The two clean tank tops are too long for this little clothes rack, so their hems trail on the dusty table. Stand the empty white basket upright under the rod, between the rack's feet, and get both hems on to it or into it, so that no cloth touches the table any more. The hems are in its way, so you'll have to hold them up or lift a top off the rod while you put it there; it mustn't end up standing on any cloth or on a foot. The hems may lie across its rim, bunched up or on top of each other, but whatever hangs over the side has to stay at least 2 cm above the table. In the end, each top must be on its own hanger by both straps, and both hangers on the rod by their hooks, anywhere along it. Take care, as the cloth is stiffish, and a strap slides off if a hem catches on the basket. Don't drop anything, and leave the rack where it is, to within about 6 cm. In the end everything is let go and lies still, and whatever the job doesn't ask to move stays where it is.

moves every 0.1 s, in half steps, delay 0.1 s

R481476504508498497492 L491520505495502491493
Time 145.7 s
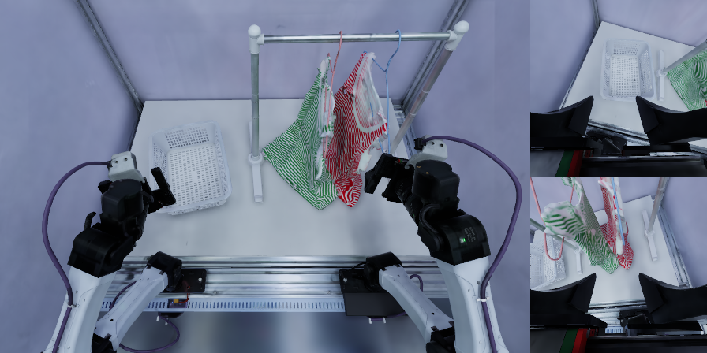C559 R570656348500548588598519490087 L418662347484543589597490522087

R463452505519498494492 L483538510492504485493
R450428510527498493494 L476552517491506479495
R464408513533510494492 L497544524495524475492
R481398520537522497492 L516534532501538474493
R487396521539526497495 L519532539503542474495
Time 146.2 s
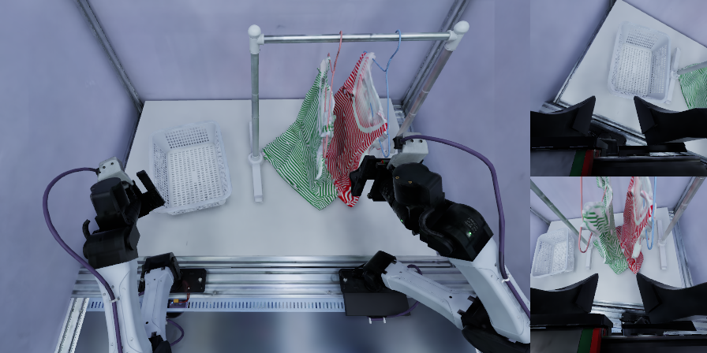C559 R556649348488541590599515507075 L408673346479555581592482536077

R485398520541524497492 L513536540503538474493
R483396522542522499492 L507536537503536474493
R479392521542520501494 L501534536505532476494
R481394538542516499492 L493538535505528476492
R481396552542514499493 L487546537503526476493
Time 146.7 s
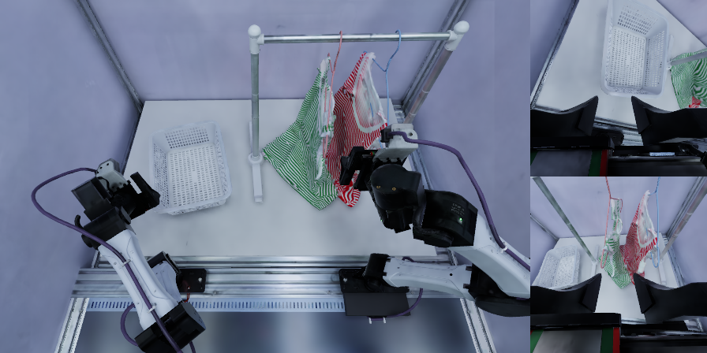C559 R547635351491523597599509507063 L407685351500563577589465529067

R489416551536512499495 L488534531505524480495
R496438566533508496493 L486532530506522483493
R494456578527502493494 L486528528508520485493
R492466590527498493495 L484532528506518483495
R480466594527492493493 L480538528505516480492
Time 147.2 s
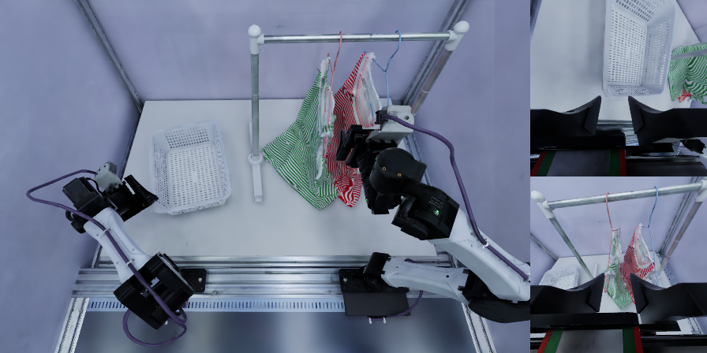C559 R547624362500505600600507500052 L403696354517568572584452526055

R472468593527486493493 L478540527503516478493
R473464587529484496495 L478534527505514480495
R476464563525486497500 L485518524507514489500
R479466550524486499494 L491494521514512498500
R483462540522488499494 L493476519518508504500
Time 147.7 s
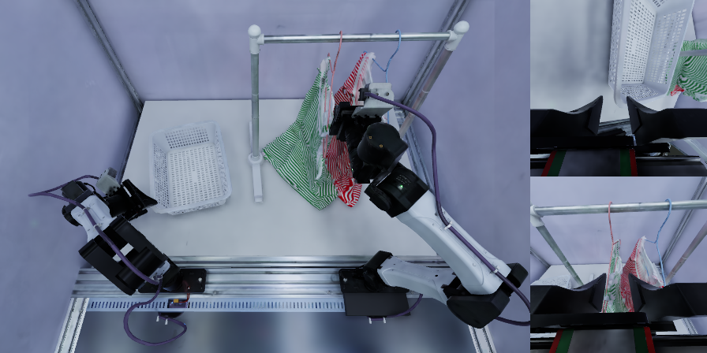C559 R544625380498497600600501502044 L399708357531570564576441527049

R493464539522492501495 L493470519520506505500
R493472537518494498500 L494470517516506504500
R492476531516494498500 L496472516516506504500
R495476524514494498500 L496472514516506502500
R497478520512496498500 L496474514514504502500
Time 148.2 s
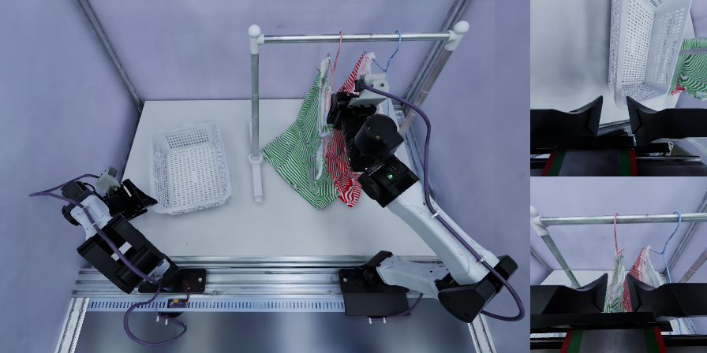C559 R542622388494489599600500506039 L399708358533568566577440523049

R500480518512496498500 L494478511510502503500
R500482518512496500500 L497484508506502503500
R500482518512496500500 L499492504
R500484512510498499500
R499486508508498499500
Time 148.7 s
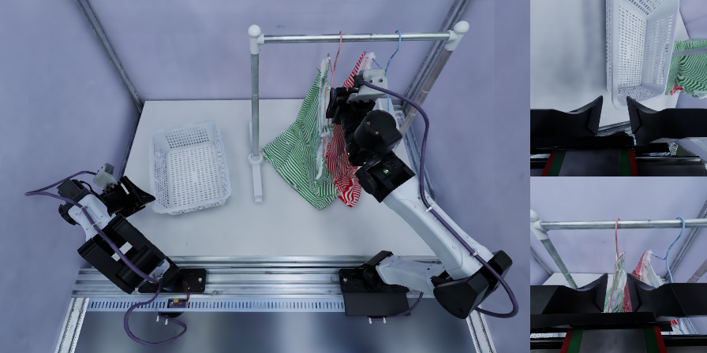C559 R541621391493486599600500507039 L398705359533565569578440519049

R500486502506498499500
R502488500506498499500
R502488500506500499500
R504488501506500499500
R504488501
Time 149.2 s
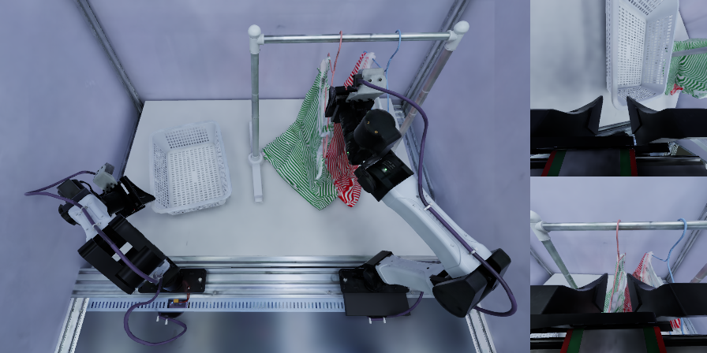C559 R541621392493485599600500507039 L398705359533565569578440519049

R502494500
hold
hold
hold
hold
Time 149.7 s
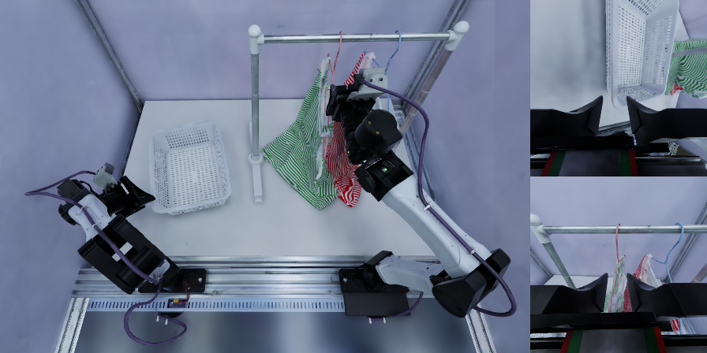C559 R541619392493483598600499507039 L398705359533565569578440519049

hold
R498500528500500498495 L506516515
R497502556501500496495 L512530532
R496502576501500496492 L517540542
R493490574501498496495 L519550541
R493468554506496499500 L512550536494496497500
R497452526512496504500 L503540523494496497500
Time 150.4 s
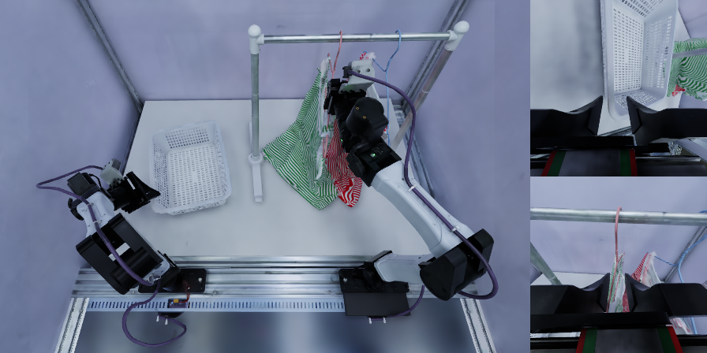C559 R541626404493489599600495506030 L401707365533564569579441516049

R498452518512498504500 L502536518496496498500
R500460518510498503500 L504534515496496498500
R499462524510500503500 L508536513494498497500
R501468524508500501500 L511536511492498497500
R499468520508500501500 L509534509492498497500
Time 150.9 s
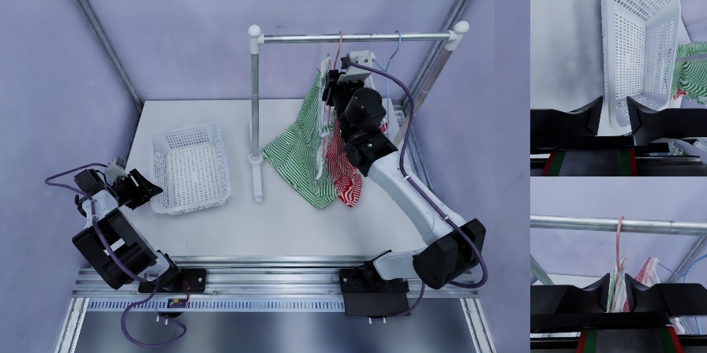C559 R540625409492487599600494507030 L401710369533563570579441516049

R500466516508500503500 L509534507492498497500
R502462516510500503500 L509534505492498497500
R502462514510500503500 L510534503492498497500
R503464510508500503500 L508532499492498497460
R501464504508500503500 L508528497494498497460
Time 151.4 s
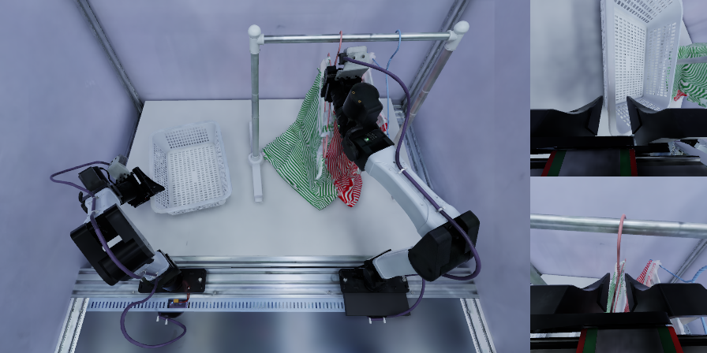C559 R540625413492487599599494508030 L401712372533563570579441517043

R502464500508500503500 L507528495494498497464
R504466499508500503500 L509526495494500497486
R504466499508500503500 L507524495494500497487
R504468499508500503500 L507524495494500497487
R502470498506500503500 L507522495494500499490
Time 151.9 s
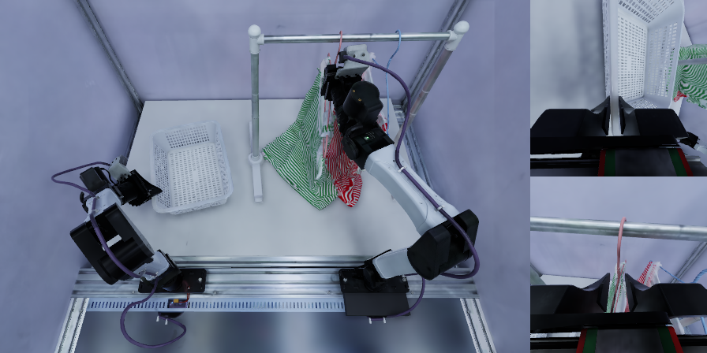C559 R540624413491486599599494508030 L402712372532563570578440517014

R502482498 L507522493492500499490
R500494500502500502479 L507520491492500499490
R500504502498500500479 L506520489490500499490
R500506502498500500486 L504520484490500499490
R500506502 L504520484490500499490
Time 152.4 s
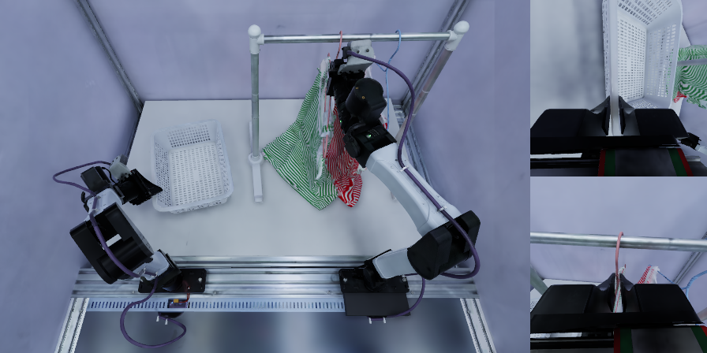C559 R540620413491483598600495508009 L402712373533562571579440516014

R500506502 L504520484490500499490
R500504500 L504520484490500499490
R500504500 L504520484490498499490
R500504500 L504520484490498499490
L504520484490500499490
L504520484490500499490
R498504500 L504520484490500499490
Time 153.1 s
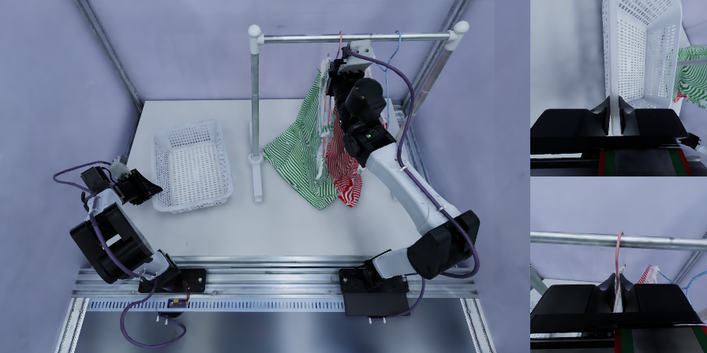C559 R540620413491483598600495508009 L402712373533562572579440516014

R500504500498500500490 L504520484490500499490
R500504500498500500490 L504520484490500499490
L504520484490500499490
L504520484490500499490
L504520484490498499490
L504520484490498499490
L504520484490500499490
